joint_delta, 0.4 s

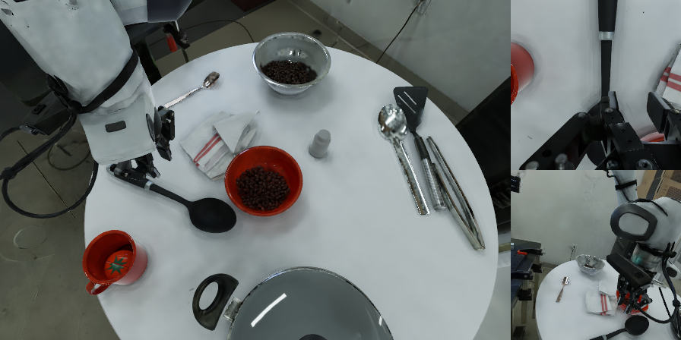R joints -12 33 -10 -119 10 151 -45, 528 -224 135, -3 0 -100, -28 96 1, 31. Camera 812 -285 579, -30 34 -89, 75 67 0

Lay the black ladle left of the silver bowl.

R476521508503513532480501
